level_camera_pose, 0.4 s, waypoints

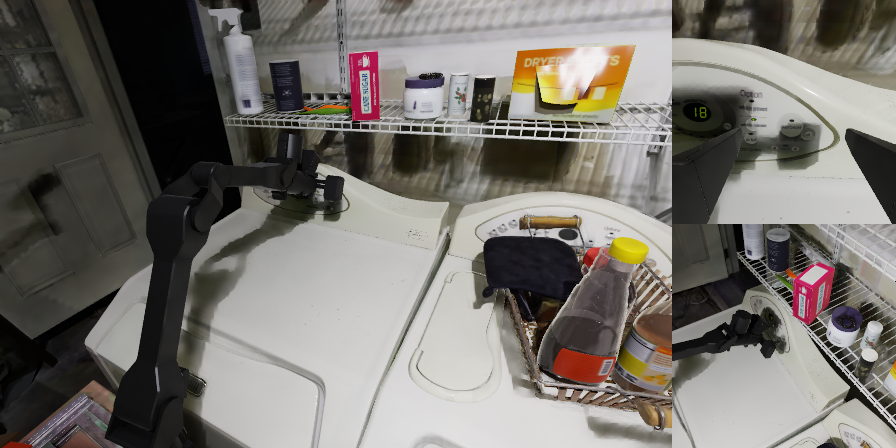R -67 374 838, 39 49 78, 89 -1 -45, 86. Camera 507, -4 51 86, 100 7 0
R483594459539549578589499455086

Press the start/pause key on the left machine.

R483593459539550578590499456086
